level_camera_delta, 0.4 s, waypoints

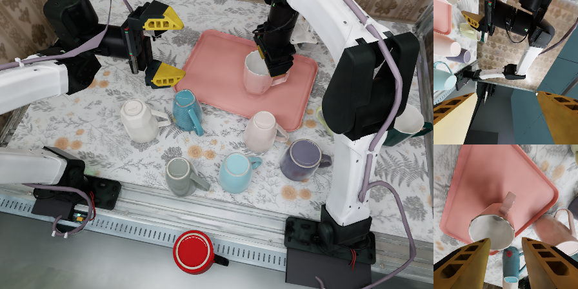R 127 560 471, -2 100 4, 31 5 -95, 45. L -71 408 370, 98 -1 -19, 4 -96 28, 91. Camera 701, 0 91 41, 100 0 0

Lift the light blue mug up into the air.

R480476424493477497501 L500500500500500500501
